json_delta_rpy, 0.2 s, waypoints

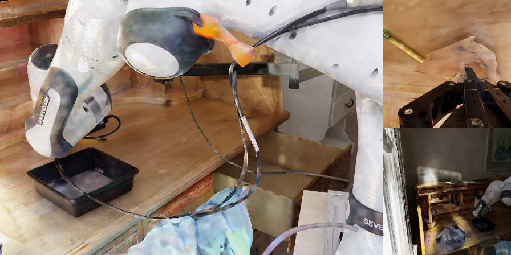R 740 -279 210, 36 -52 -77, 61 76 -23, 0. Camera 108 661 715, 26 -88 -40, -96 -28 0

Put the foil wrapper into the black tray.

{"arm": {"position": {"x": 7.8, "y": -4.8, "z": -7.1}, "rotation": {"roll": -0.6, "pitch": -0.5, "yaw": 0.2}}}
